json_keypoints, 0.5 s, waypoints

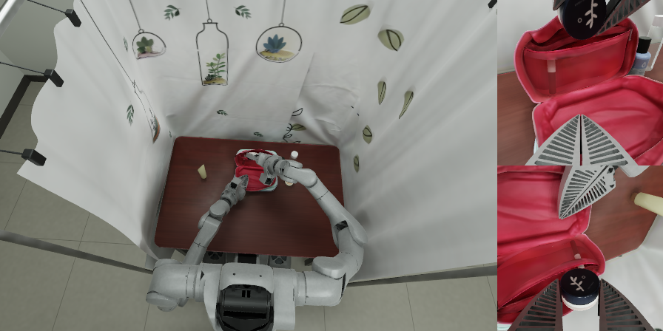R 606 -7 150, 55 45 -70, -6 86 50, 56. L 546 27 19, 78 -35 -52, -42 -91 -1, 0. Camera -27 6 1365, 43 1 -90, 5 -100 2
{"right": {"points": [539.7, -60.5, 234.3, 608.2, -39.7, 130.8, 603.5, 25.8, 168.6]}, "left": {"points": [452.3, 69.2, 81.6, 541.6, 17.8, 19.2, 549.9, 36.0, 19.3]}}

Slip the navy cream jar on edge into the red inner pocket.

{"right": {"points": [547.8, -60.2, 237.9, 617.4, -39.7, 136.2, 607.5, 22.7, 165.9]}, "left": {"points": [450.8, 69.2, 79.5, 539.6, 18.1, 16.3, 548.0, 36.2, 16.4]}}
